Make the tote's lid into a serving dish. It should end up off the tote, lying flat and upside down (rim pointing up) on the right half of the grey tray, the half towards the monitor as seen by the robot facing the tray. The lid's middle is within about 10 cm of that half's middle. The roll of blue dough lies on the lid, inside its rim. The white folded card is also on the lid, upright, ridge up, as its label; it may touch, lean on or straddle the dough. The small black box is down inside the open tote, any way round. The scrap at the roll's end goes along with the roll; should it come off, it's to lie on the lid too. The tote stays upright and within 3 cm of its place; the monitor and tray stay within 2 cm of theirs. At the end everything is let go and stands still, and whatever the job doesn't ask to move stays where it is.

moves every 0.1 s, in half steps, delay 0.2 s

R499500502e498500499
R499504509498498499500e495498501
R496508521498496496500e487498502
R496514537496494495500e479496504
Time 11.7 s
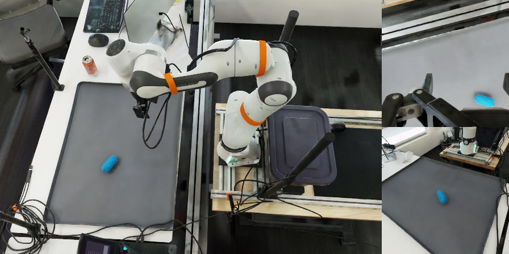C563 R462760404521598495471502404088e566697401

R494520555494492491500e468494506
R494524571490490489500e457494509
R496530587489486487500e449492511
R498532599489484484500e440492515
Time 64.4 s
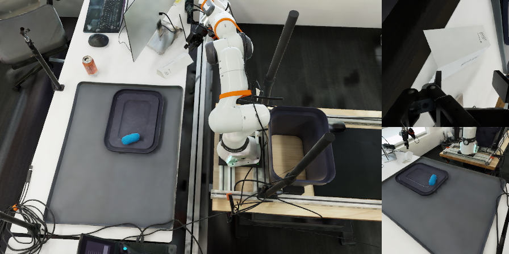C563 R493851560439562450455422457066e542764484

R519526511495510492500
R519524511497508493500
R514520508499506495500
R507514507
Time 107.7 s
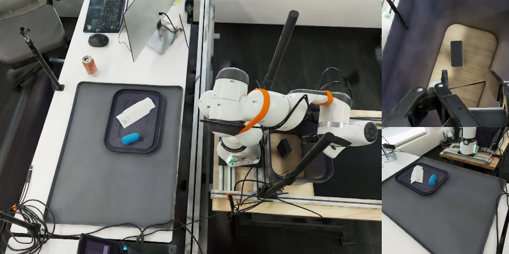C563 R628802393477590537596514525052e530702377

hold
hold
hold
hold
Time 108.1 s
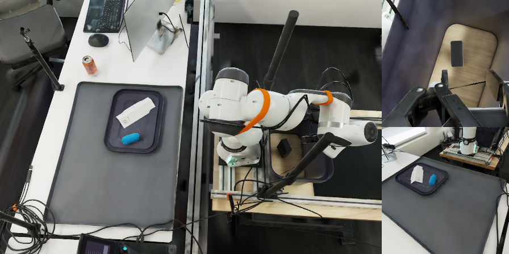C563 R628802393477590537596514525052e530702377

hold
hold
hold
hold
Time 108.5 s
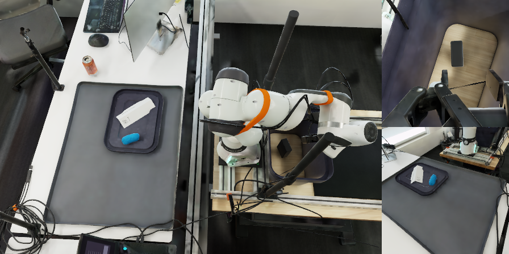C563 R628802393477590537596514525052e530702377

hold
hold
hold
hold
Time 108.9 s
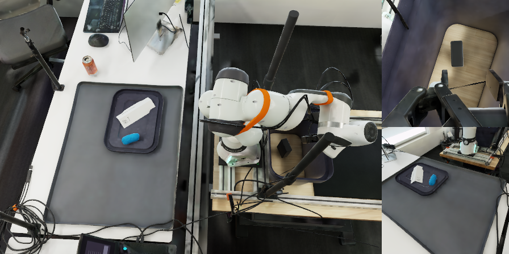C563 R628802393477590537596514525052e530702377

done
